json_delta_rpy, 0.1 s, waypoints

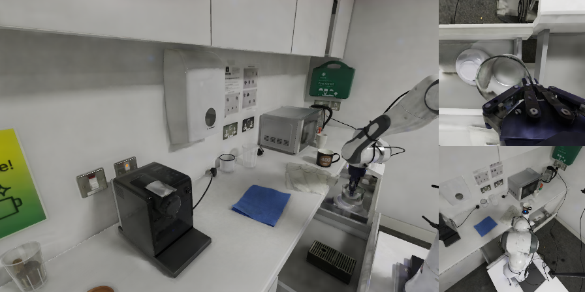R 311 -340 -23, -4 -1 -100, -3 100 -1, 4. Camera 226 789 590, 61 -71 -36, -76 -65 0

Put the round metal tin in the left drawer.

{"arm": {"position": {"x": -0.8, "y": 46.9, "z": 6.7}, "rotation": {"roll": 0.2, "pitch": -2.7, "yaw": -0.4}, "grip": 0.00}}
